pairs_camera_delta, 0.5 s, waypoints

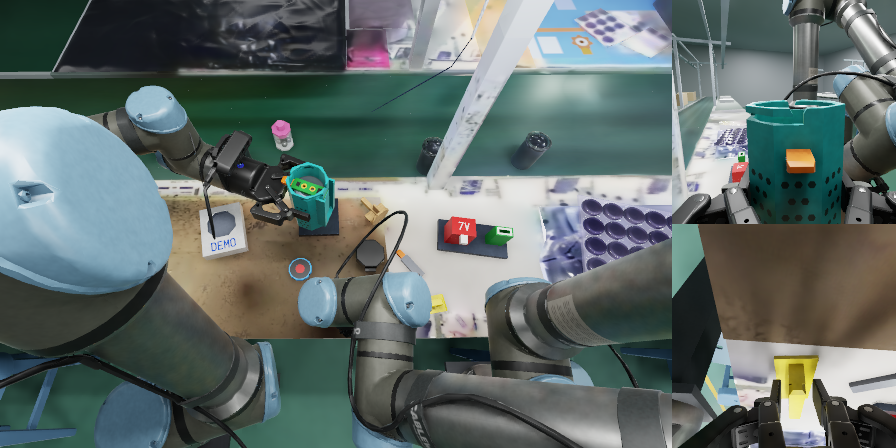R 172 187 706, 64 21 74, -17 -89 41, 32. L -40 -44 587, 93 33 -16, -37 85 -38, 69. Camera 749, -1 -41 -91

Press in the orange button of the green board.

R: position x=-57 y=-52 z=-79 rotation rx=-2.0 ry=-7.5 rz=+6.2 grip=+1 | L: position x=+0 y=+0 z=+0 grip=-40
